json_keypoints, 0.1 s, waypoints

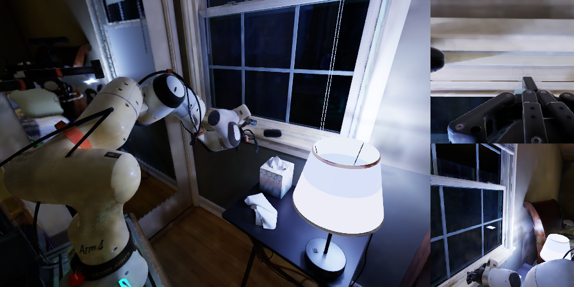R 820 339 235, 90 22 -37, -24 97 0, 0. Camera 38 -446 686, 49 74 -46, 81 -58 -7
{"arm": {"points": [711.8, 312.8, 279.4, 822.4, 329.6, 234.8, 817.6, 349.1, 234.7]}}

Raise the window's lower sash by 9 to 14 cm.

{"arm": {"points": [727.6, 318.0, 268.9, 839.5, 334.4, 227.6, 834.9, 353.9, 227.6]}}
